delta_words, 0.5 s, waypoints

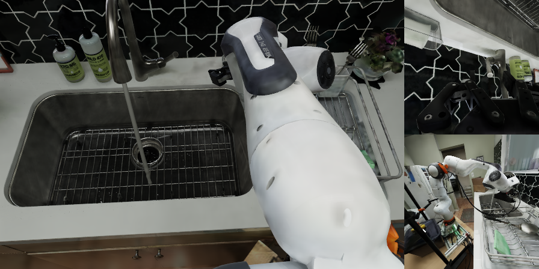R 51 576 571, -50 62 61, -78 -3 -62, 50. Camera 1009, 0 85 53, 100 0 0

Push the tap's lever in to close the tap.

R left 87 down 22 away 62 tipaway 4 cw 8 tipleft 10 close 1
